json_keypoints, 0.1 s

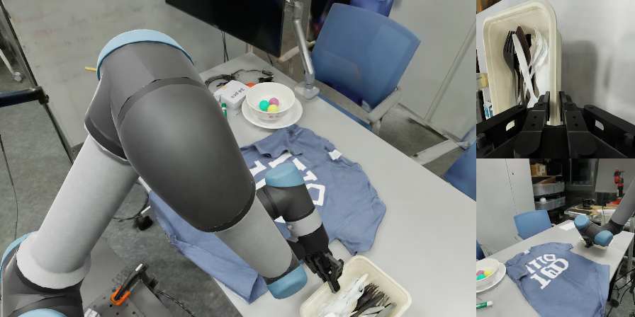R 486 -239 77, -11 -66 -74, 11 74 -67, 12. Camera 104 -292 874, 49 44 -75, 67 -74 0
{"arm": {"points": [499.2, -160.2, 166.5, 484.6, -251.0, 87.8, 488.2, -227.7, 66.6]}}

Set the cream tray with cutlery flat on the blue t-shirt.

{"arm": {"points": [498.8, -159.2, 167.8, 484.2, -250.0, 89.2, 487.8, -227.0, 68.2]}}
